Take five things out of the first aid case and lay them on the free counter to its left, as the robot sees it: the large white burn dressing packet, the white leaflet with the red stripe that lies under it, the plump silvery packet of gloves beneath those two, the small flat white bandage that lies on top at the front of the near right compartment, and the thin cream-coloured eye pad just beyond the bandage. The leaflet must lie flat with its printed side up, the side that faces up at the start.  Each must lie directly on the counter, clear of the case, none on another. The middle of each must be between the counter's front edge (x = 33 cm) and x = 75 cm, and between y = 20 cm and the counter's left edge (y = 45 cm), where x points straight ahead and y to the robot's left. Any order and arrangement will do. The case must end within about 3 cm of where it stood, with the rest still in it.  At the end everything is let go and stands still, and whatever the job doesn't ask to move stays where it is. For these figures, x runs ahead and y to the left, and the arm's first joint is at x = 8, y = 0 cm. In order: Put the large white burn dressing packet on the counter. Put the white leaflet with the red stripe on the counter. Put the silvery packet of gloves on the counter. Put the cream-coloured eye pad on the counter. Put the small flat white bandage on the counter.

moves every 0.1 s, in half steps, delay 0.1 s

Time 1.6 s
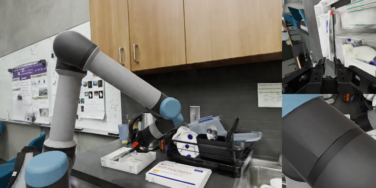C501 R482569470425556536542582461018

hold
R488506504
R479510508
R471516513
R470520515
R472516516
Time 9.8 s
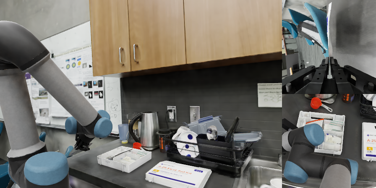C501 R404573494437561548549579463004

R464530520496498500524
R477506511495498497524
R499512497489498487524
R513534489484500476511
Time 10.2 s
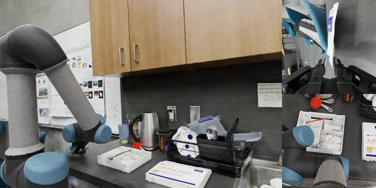C501 R399577497438563546550577462022

R518554485476500467500
R515554488474500465500
R513538489481500477500
R515520491491500488500
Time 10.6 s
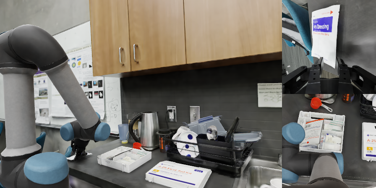C501 R402586494451580536563561452028

R516506489
R517502487
R512500491
R505500496
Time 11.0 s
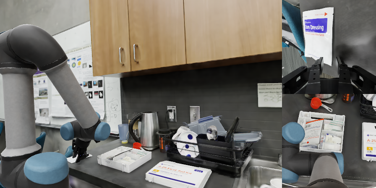C501 R405588492454582534565557451028

hold
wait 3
R505478499496500495490
R512456500492498490490
R535440507486498480491
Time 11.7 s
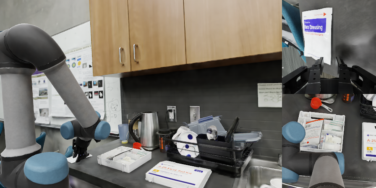C501 R405586492455583533566555450023

R552442515482498475500
R586466532479498469500
R609488543476498467500
R615508547476498467500
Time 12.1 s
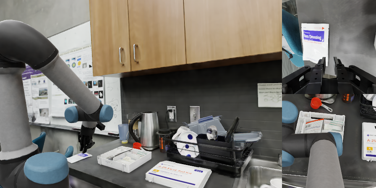C501 R417577496469593522575538445018

R604512540478498470500
R568530523485498482500
R541544509492500490500
R520540494
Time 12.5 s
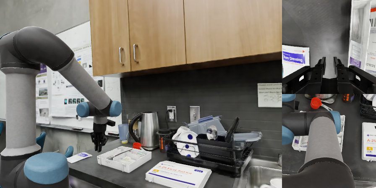C501 R434581502485598511580518443018

R518526490
R520510479500496500500
R523506474500492500500
R526502469500490500500
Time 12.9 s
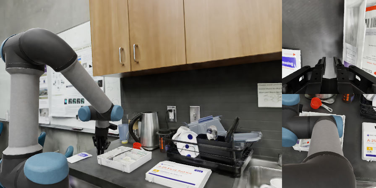C501 R437585499486598510580517443018

R523502470500492500500
R522502469500492500500
R520502470498492499500
R514502481
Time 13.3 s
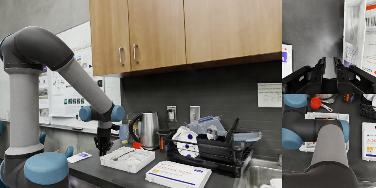C501 R441585494485598510584518448018

R506502490
R500502496
R502502497
R501502498
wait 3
R498478499501500503500
R497456501503500507500
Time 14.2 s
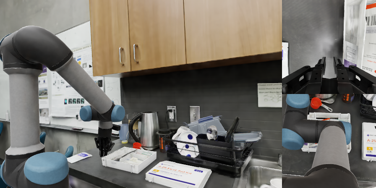C501 R442585492485599508585517449018

R504422500508500514500
R513404498512500519500
R543414484517500529500
R565440470522502537500
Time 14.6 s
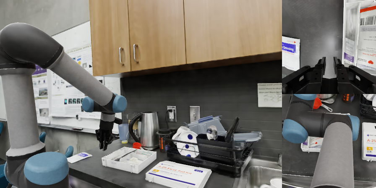C501 R444572491476596513582527450018

R596470453527502547500
R609480447531502552500
R620486442533502553500
R620486442533502553500
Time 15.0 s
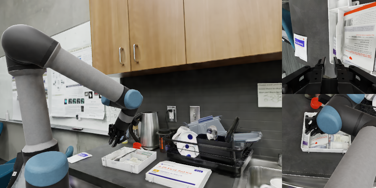C501 R460567482448581527569558456018

R606506450527502544500
R592524458521500534500
R562542472512500519500
R541544483506500509500
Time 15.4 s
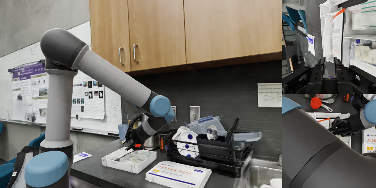C501 R478569473429559539549580467018

R518528494
R508510498
hold
hold
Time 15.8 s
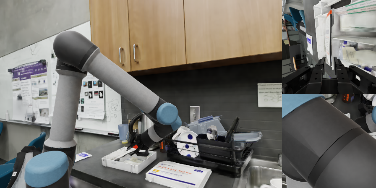C501 R481574471428557540547582468018

hold
R496506510
R492512516
R484516518
R479516515
R482510510
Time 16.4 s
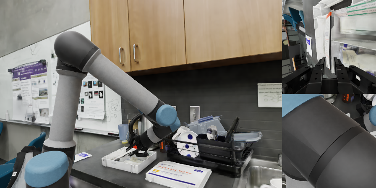C501 R480575473428557540548582468018

R488506509
R494500506
R495500504
hold
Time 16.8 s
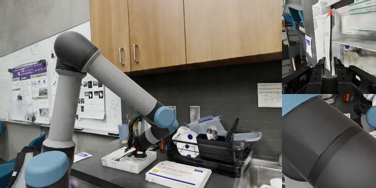C501 R478576474428557540548582468018

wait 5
R493502503
R489502507
R486498508
R489492507
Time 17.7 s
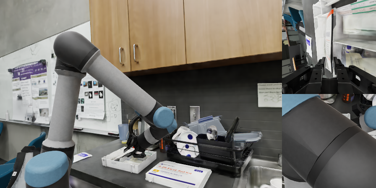C501 R477577475428557540547582468018

R490490505
R489488507
R486492508
R485494509
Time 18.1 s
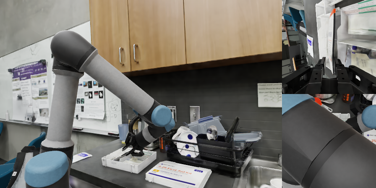C501 R475575477428557540547582468018

R490498505
R495498504
R500498500499500497482
R500498500499500497482
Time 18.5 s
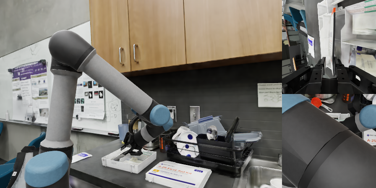C501 R473575478428557540547582468017

R501496498500500500484
R503496499
R504470498
R505442499502502501500
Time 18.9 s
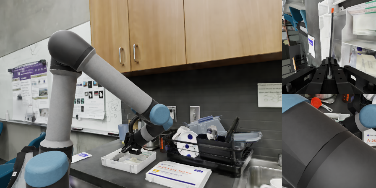C501 R473574477428557540547582468003

R500420500510502504497
R495418504515500507497
R496448502511500505497
R502478501
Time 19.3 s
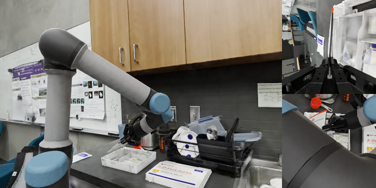C501 R472561478426552543545585473003

R505498499
R504498500
R504498500
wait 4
R483502520
R465506542499502497497
R433512579500506496497
